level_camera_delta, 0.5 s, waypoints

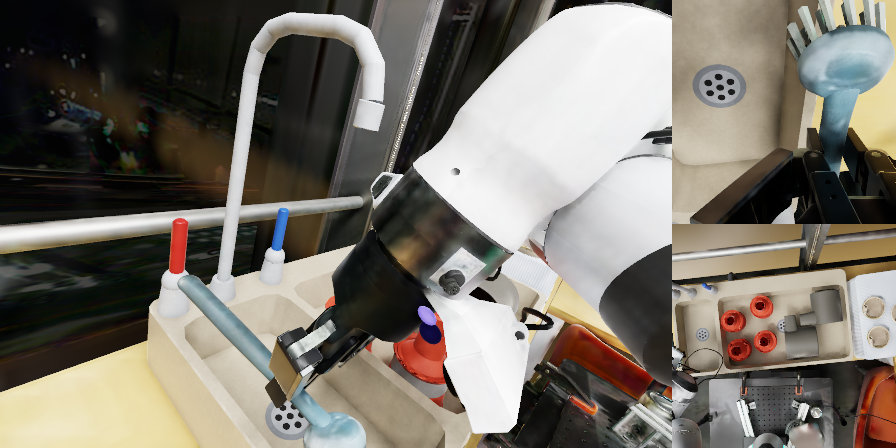R 16 246 231, -38 92 8, -60 -18 -78, 22. Camera 428, 8 34 94, 97 -23 0

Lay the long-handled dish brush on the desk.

R462515445492512493478
